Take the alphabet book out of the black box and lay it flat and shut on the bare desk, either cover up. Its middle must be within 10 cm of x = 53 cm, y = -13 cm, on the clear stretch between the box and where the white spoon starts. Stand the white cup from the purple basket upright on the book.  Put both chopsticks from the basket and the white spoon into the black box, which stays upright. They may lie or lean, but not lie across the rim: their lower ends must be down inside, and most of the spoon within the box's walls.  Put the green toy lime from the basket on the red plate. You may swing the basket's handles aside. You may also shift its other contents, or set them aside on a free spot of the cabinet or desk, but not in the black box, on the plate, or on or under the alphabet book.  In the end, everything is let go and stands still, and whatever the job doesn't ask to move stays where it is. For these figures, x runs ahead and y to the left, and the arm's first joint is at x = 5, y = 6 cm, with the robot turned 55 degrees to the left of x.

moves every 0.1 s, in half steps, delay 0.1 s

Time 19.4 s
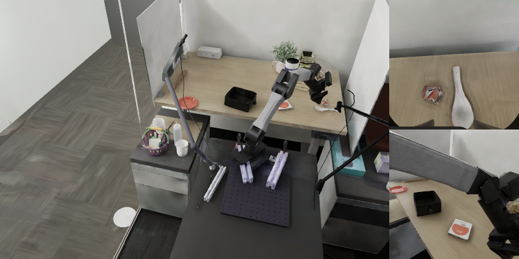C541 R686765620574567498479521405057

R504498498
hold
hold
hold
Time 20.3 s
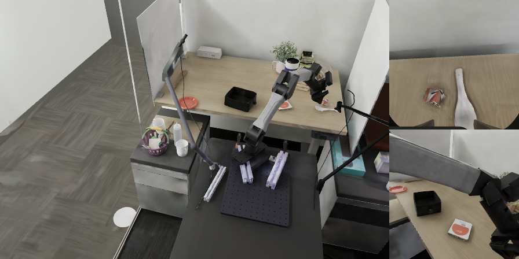C541 R689766621575566498479520404057

R535508476494506498500
R533508476494506498500
R532508478494506498500
R532510478494506498500
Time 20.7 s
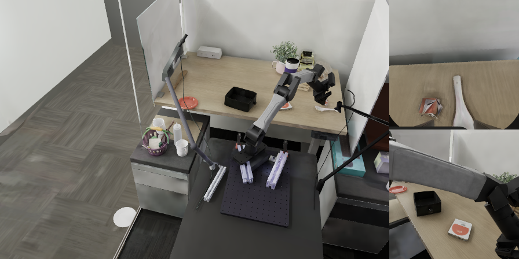C541 R694768619576564495477519404057

R532510478494506498500
R531510475494506498500
R531510475494506498500
R531512475494506498500
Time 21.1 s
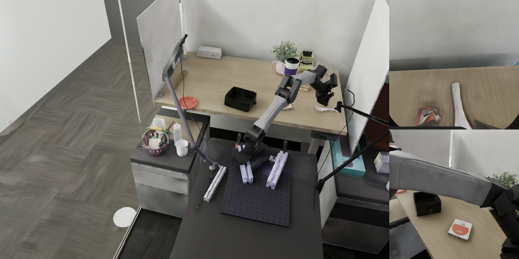C541 R698769618577563492476517404057

R533514476494508498500
R526526479494506501500
R520532480496504499500
R514532483
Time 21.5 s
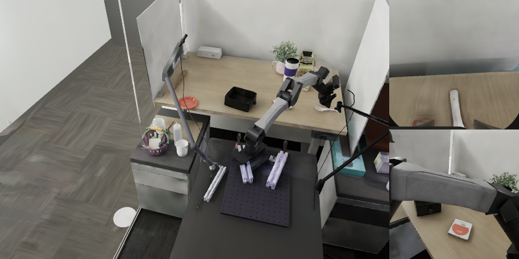C541 R702772617578562489474516405057

R509530482
R502540479494504506500
R498548477494504508500
R498552477494504508500
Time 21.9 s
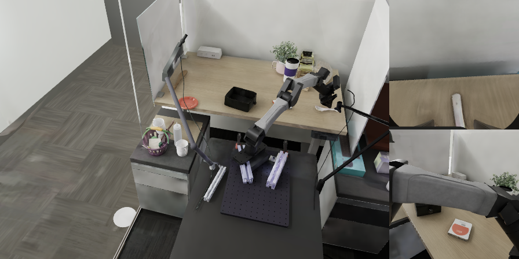C541 R703772617579560490475517405057

R500550478496504507500
R500548478496504507500
R498542477494504508500
R497538476494504508500
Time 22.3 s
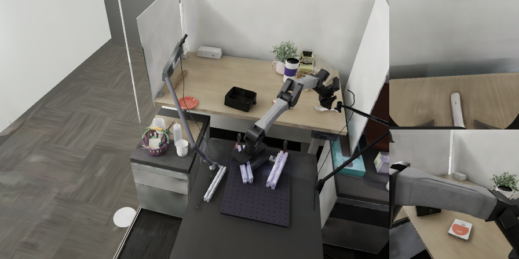C541 R704775617579560490475517405057

R497532479496502507500
R497526479497502505500
R497524479497502505500
R497518479496502507500
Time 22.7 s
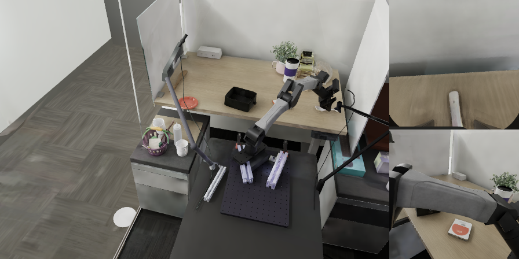C541 R703779616578561488474515405057

R501502484
R503496492
R500494500
R498494503
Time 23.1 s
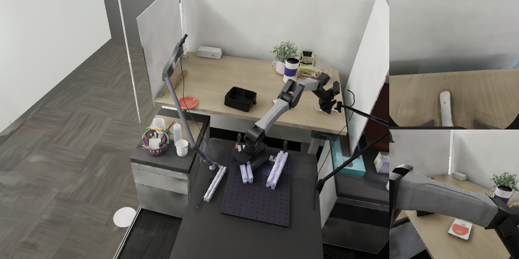C541 R704780614577562487473513405057

R497496505
R497496505
R497494505
R497496505
R497496505
R498496503
R499496502
R500496500
R500496500
R500496500
R500496500
R500496500
R500494500
R500494500
R502494501
R502494501
R502494501501502498460
R502494501501502498460
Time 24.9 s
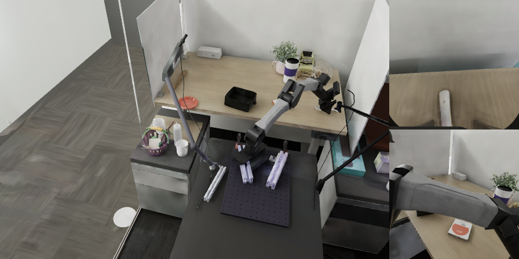C541 R703780614576563487473513405042

R503492502501502498460
R504492501502500497479
R505492503502500497485
R503494502501500498485
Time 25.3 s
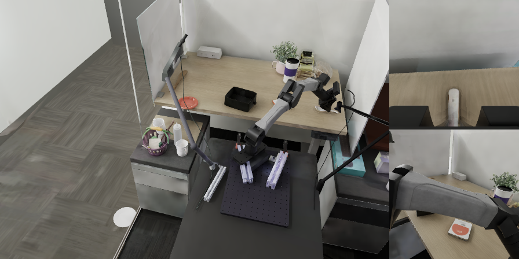C541 R703780614577563487473513405015

R500496500501500498485
R502464501
R502436501503500495490
R480412501503500495490
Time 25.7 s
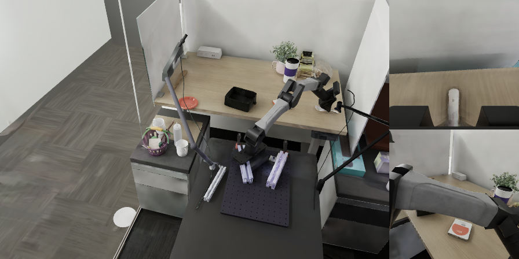C541 R702780613575564486473511404015

R462390503504500493490
R465412503503500495490
R474454509
R484506509
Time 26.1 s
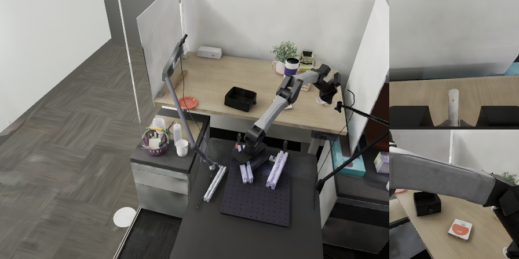C541 R700760613579560489474517405015

R487540501496502507490
R490542501496502507490
R490540501496502507490
R490538501494500506490
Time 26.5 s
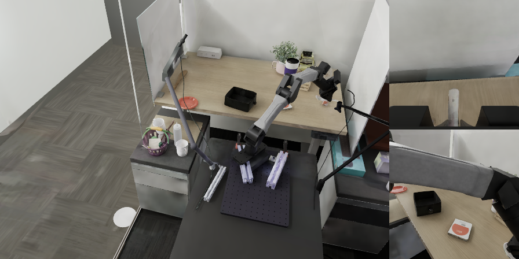C541 R699761613578561489473517405015

R492536502495500504490
R493532503
R501520503
R502512501
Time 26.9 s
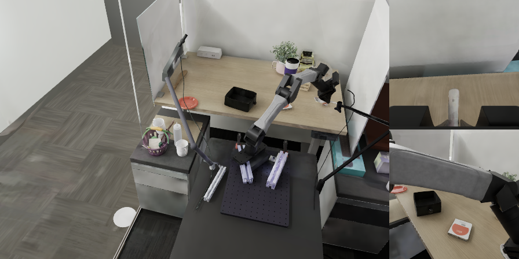C541 R697764613577562487473514405015

R503506499
hold
hold
hold
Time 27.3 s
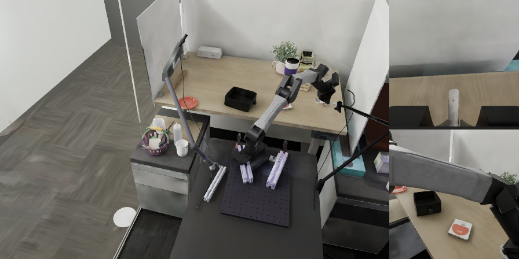C541 R698765613577562487473514405015

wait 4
R474490507497484501490
R445482514496468499490
R417464517492454502490
R410422534497444498490
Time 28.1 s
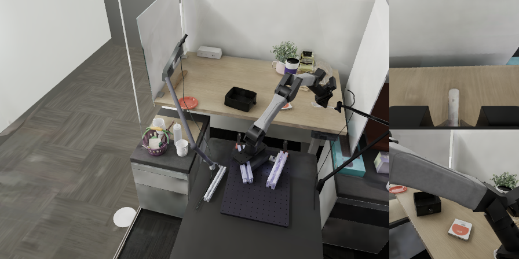C541 R691774612576564491481509402015

R415394542502442494490
R417396538502440494490
R415414534499440494490
R411434530497440498490
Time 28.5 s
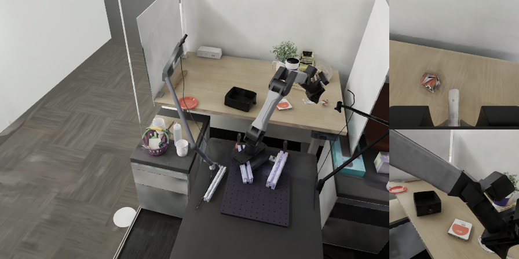C541 R678764617577563512508509401015

R408442530496440499490
R407438532497440498490
R409432536499440494490
R409426536502440494490
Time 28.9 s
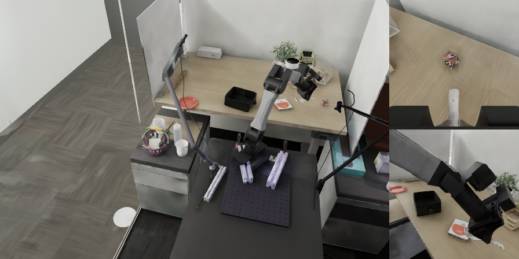C541 R664761620570565529534505406015

R409430533502440494490
R407434532501440496490
R407438532501440496490
R402442531501438496490
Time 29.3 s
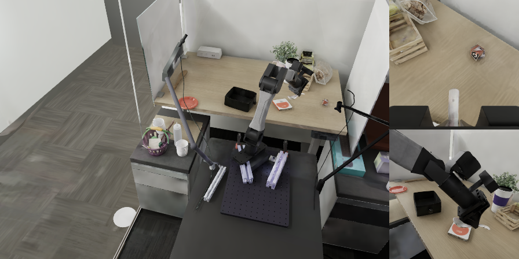C541 R651756625560566545558504418015

R429452520501454496490
R427456519501454496490
R420458519501452496490
R432460512501460496490
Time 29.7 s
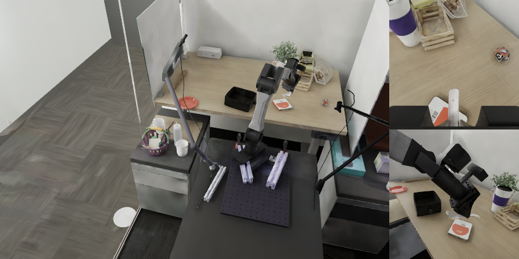C541 R640754627549568555574502432015

R425456520503458495490
R420456519502456497490
R431460514502462497490
R424460517505458496490
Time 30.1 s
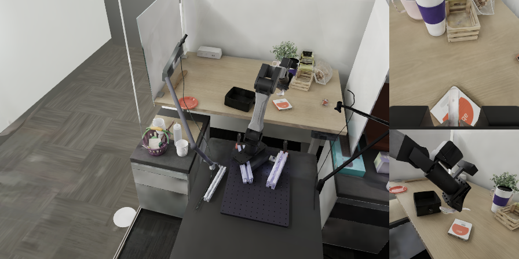C541 R629753630537569562585501447015

R418464515504454498490
R427464512504460498490
R420466516505458496490
R415468516503456495490
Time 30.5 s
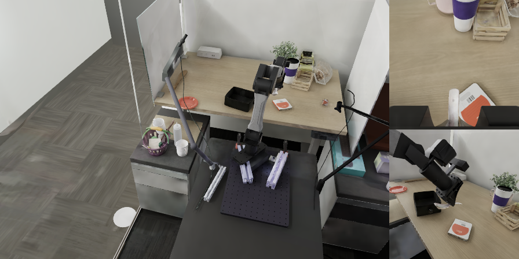C541 R619753633526570567593501463015

R425468512502462497490
R421470515504460498490
R418470515505458496490
R426468513505462496490
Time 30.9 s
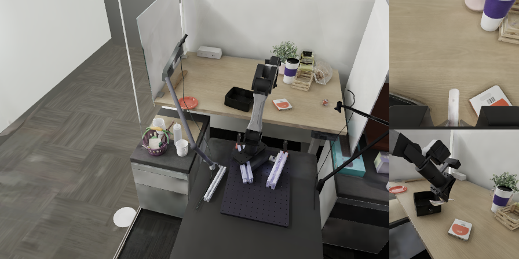C541 R607754636513571569598501481015

R417472512504458498490
R415472513504456498490
R426470513506460499490
R421470517506458499490
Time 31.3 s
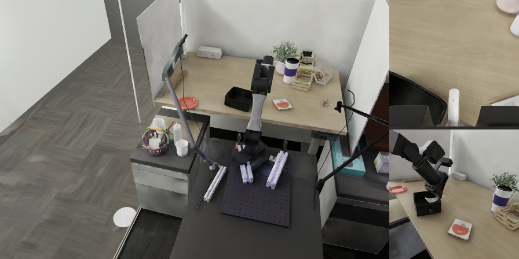C541 R594755637500573568600501500015

R419472521506458499490
R428470522507462497490
R423470528508460498490
R421472532507458500490
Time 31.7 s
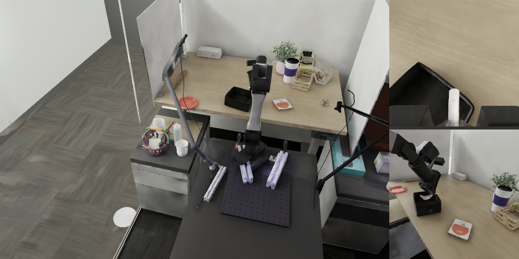C541 R583756638488574566599501517015

R431472531507462500490
R428484532507460500490
R427496531507460500490
R442496526507468500490
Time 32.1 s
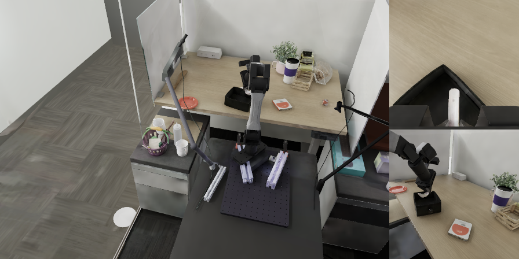C541 R572758640476576561594502534015

R461508522507476500490
R482516524512486501490
R491512518509490501490
R489532498502492501490
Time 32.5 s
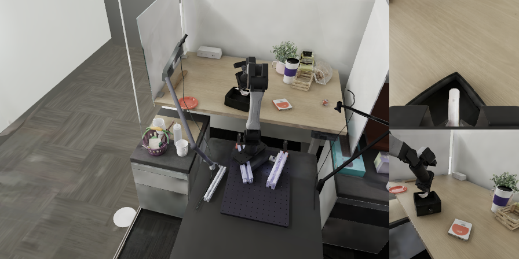C541 R568762644472573562591500541015

R491538496499492502490
R491540496499492502490
R491526496499492502490
R492518497500494500490
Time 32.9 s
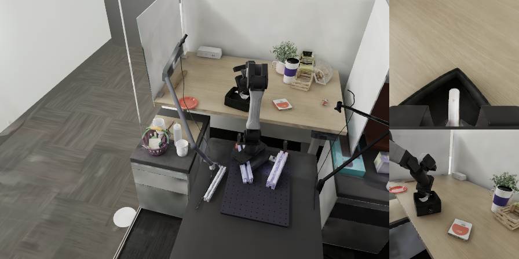C541 R568769643471574561591501542015

R492512502502494501490
R492514502502494501490
R491518499502494501490
R491518499502494501490
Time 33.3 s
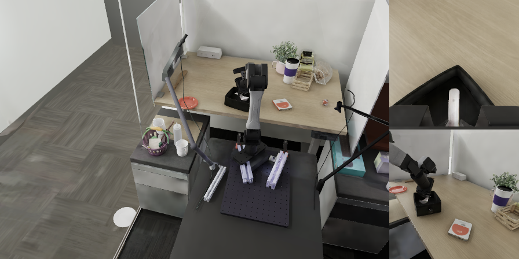C541 R568771643471574561591501542015

R491516499502494501490
R491514499500494500490
R491508499500494500490
R491502499502494501490
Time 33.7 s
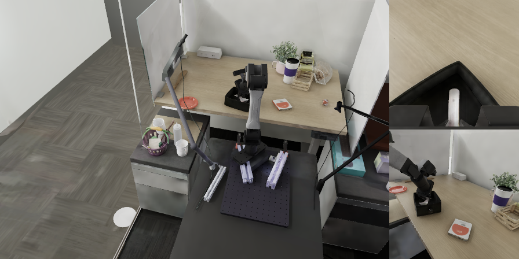C541 R568774643471574561591501542015

R492498502502494501490
R493496500502494501490
R492496502502494501490
R492496502502494501490
R493496500
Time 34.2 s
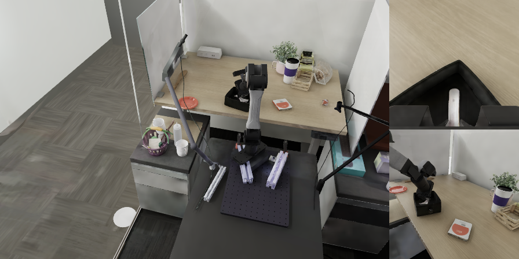C541 R568775643471574561591501542015

R493496500
R494496501
R497496501
hold
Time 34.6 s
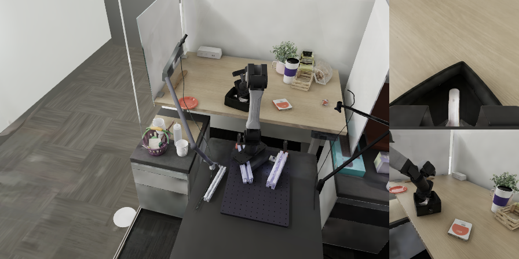C541 R567774643469573561590501544015

hold
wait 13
R501498503500500500519
R502498501500500500519
R501496503501500498518
